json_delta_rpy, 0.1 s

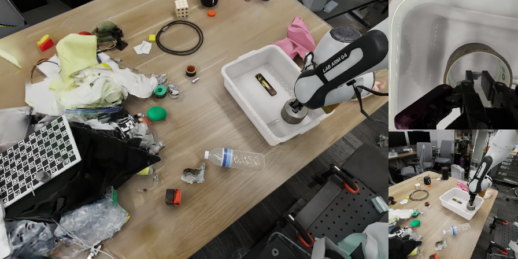R 448 -182 51, -1 -1 -100, 0 100 -1, 13. Camera 310 406 826, 35 -28 -89, -62 -78 0

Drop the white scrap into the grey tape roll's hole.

{"arm": {"position": {"x": 0.0, "y": -0.1, "z": -2.8}, "rotation": {"roll": 0.0, "pitch": 0.0, "yaw": -0.2}, "grip": 0.00}}
